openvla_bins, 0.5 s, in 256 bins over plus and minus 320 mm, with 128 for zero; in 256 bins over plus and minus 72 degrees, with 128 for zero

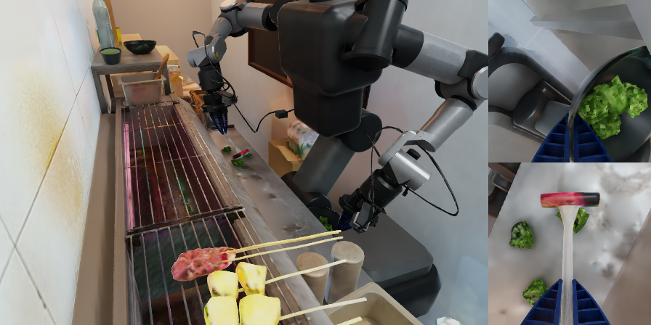R -83 -125 1195, 23 94 27, -72 35 -60, 9. L 305 204 959, -41 71 58, -83 -55 7, 3. Camera 583, -1 -88 -48

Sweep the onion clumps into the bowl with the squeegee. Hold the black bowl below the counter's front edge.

118 124 143 136 131 137 0 128 128 128 128 128 128 0
